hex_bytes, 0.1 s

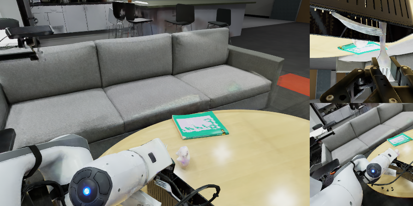R 19 447 480, 36 52 78, -90 -3 43, 25. Camera 601, 0 48 88, 100 0 0

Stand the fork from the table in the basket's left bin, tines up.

81F80280E7F67F3807FFE
